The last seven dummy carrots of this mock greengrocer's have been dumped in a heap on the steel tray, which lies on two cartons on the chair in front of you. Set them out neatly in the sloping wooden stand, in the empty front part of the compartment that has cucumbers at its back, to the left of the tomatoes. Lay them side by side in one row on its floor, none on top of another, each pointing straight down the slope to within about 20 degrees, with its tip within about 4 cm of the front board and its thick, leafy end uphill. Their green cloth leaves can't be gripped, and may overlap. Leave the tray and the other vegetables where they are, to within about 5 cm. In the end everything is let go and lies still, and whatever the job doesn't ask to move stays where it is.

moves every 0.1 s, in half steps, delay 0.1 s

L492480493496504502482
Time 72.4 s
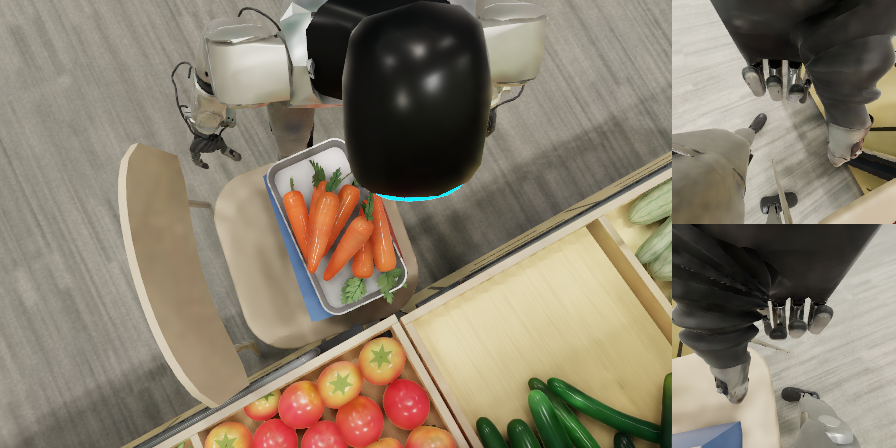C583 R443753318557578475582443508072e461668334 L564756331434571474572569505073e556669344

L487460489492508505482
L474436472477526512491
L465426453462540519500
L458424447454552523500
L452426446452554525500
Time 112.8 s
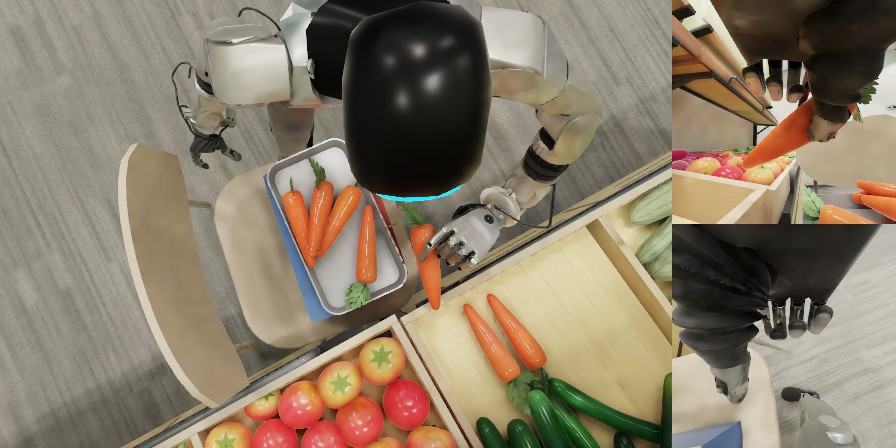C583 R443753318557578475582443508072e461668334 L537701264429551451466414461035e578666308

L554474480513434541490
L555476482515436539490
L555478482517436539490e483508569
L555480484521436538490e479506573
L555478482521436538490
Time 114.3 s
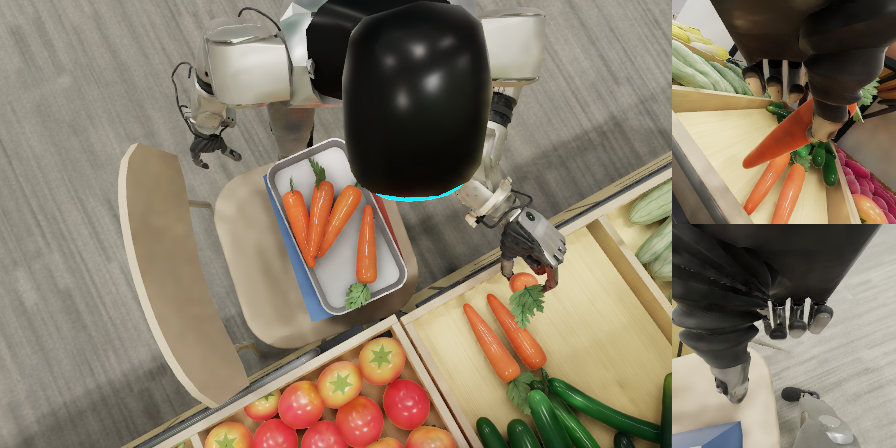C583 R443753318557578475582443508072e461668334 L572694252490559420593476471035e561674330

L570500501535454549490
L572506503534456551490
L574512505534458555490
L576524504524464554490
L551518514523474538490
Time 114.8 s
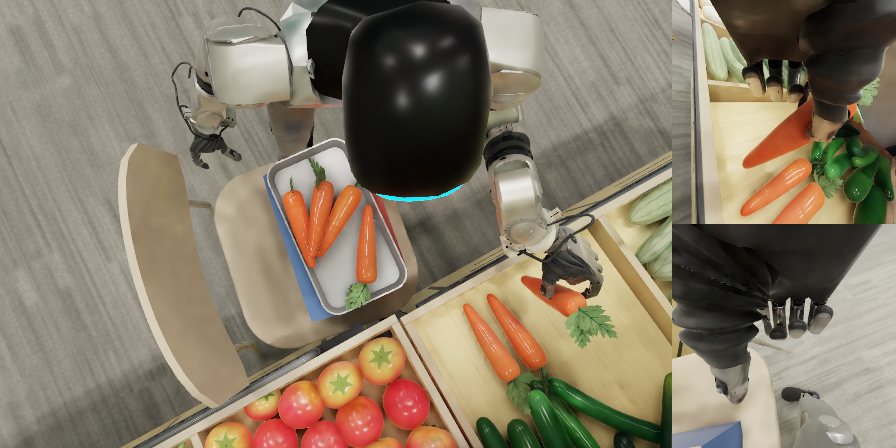C583 R443753318557578475582443508072e461668334 L586694247487571430598518500035e559677310

L549522510523478542490e477490428
L550522502522478552490e490476413
L562524509523476544490e492476419
L553540516519482540490
L533546520513490519490
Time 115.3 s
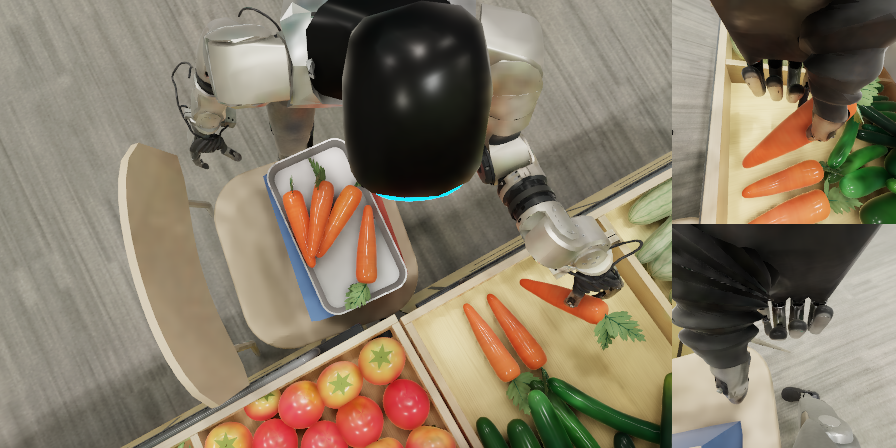C583 R443753318557578475582443508072e461668334 L594701246469570436584552516035e560673296

L517536517506496504490
L511524511502498494490
L510518507501500492490
L510516505501502492490
L510508503499502492490e484502499
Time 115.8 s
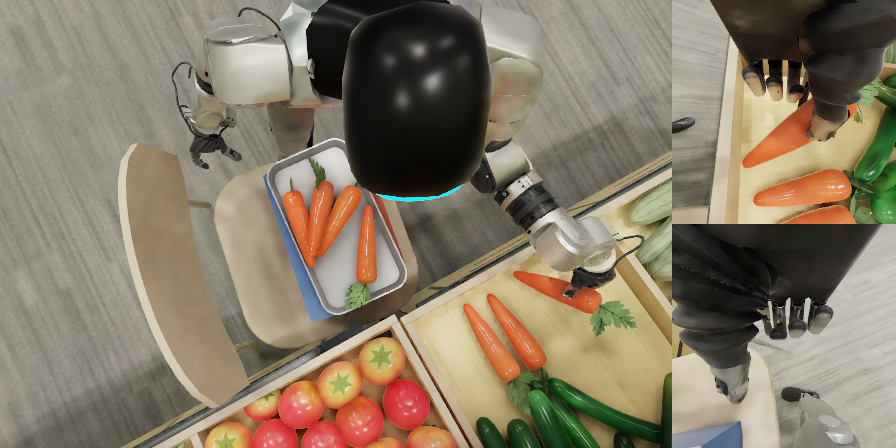C583 R443753318557578475582443508072e461668334 L595710249465570437578558522035e557673294

L510502503501502492490e488502497
L512496505503500492490
L518490505503500490490
L516488503501500490490
L516488501501500490490
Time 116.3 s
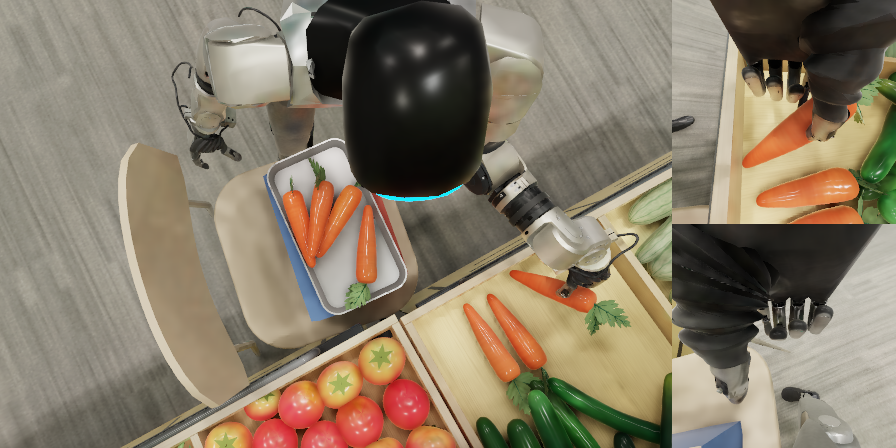C583 R443753318557578475582443508072e461668334 L595712249464569437577559521035e555674294

L514488501501500490490
L512490501501500492490
L508492501500500494490
L504496500
hold
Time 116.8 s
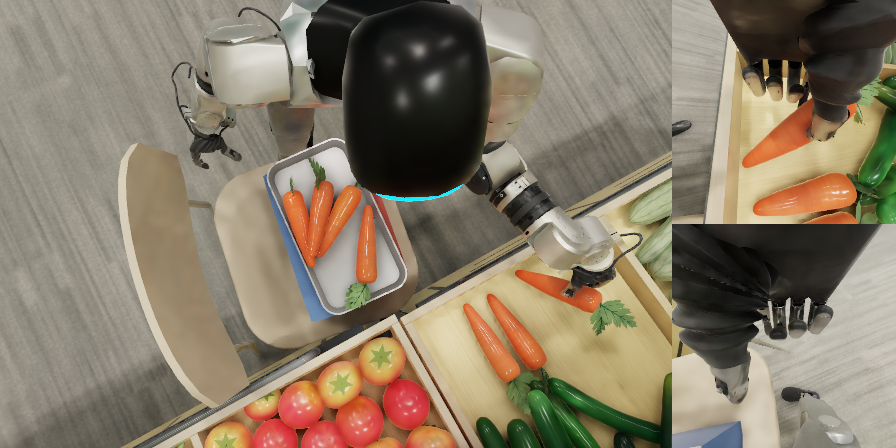C583 R443753318557578475582443508072e461668334 L596710249467571438580556522034e555673294

hold
hold
L500508500498502504490
L500516500495504508490
L500518498495504508490
L496520496495504510490
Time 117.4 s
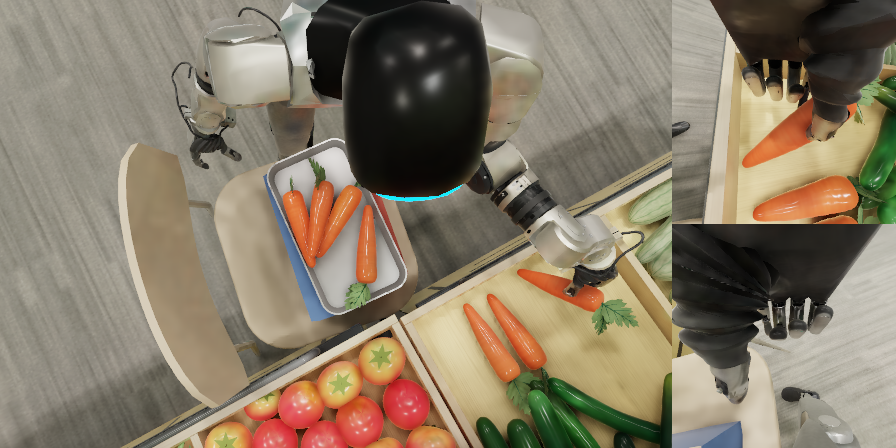C583 R443753318557578475582443508072e461668334 L597711249466570437580557520034e555674294

L498522496495502508490
L496518496495502508490
L495518490498502506490
L495516484
L494516477
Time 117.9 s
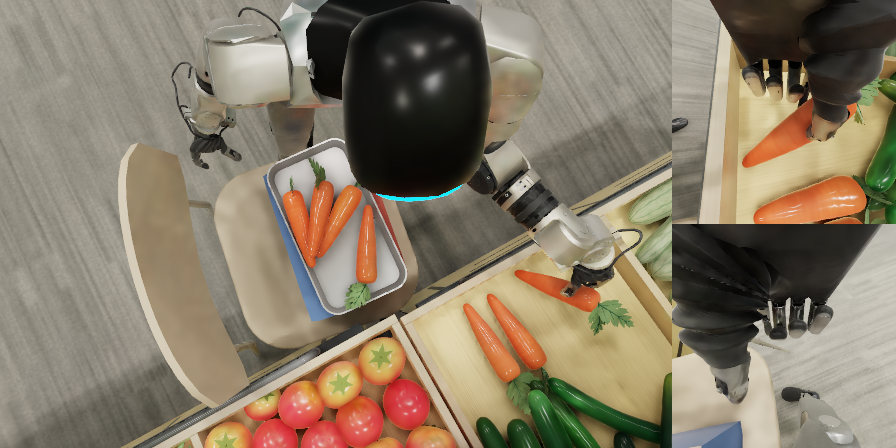C583 R443753318557578475582443508072e461668334 L597715248463568437578559519034e556673294

L494512477
L493510481
L493510481
L491510479
L491508481
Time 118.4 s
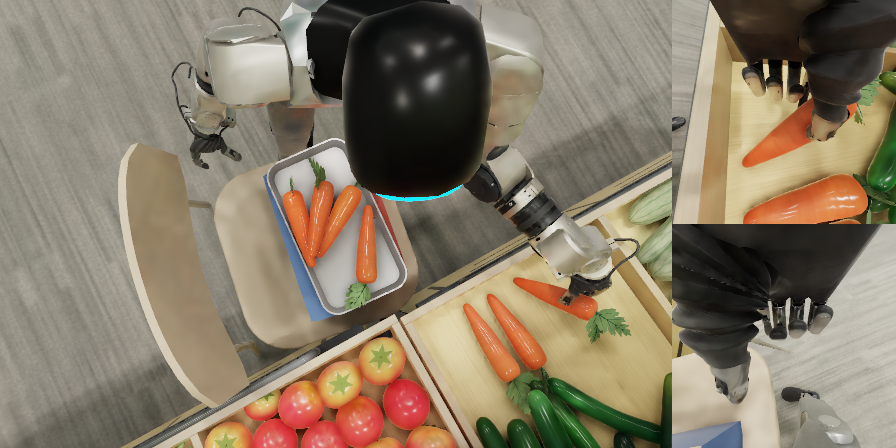C583 R443753318557578475582443508072e461668334 L597717245463569437578559519034e556672291

L491510481
L489512479
L489510481
L491512481
L491514481
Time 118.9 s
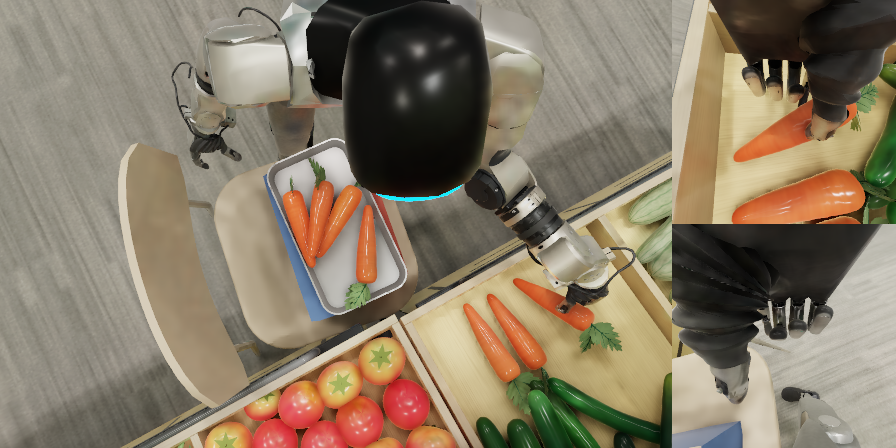C583 R443753318557578475582443508072e461668334 L597718242463568437578560518033e556670288

L491512483
L489512485
L489514483
L489514485
L483516485
